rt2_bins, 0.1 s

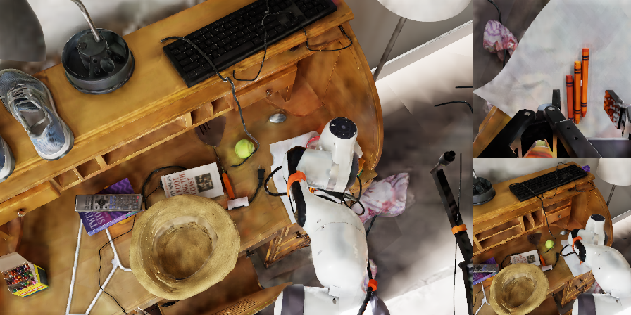R 480 -591 51, -2 2 -100, 92 39 0, 45. Camera 255 -60 1403, 30 -27 -91, -66 -75 0

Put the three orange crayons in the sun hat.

0 128 128 124 128 128 128 117
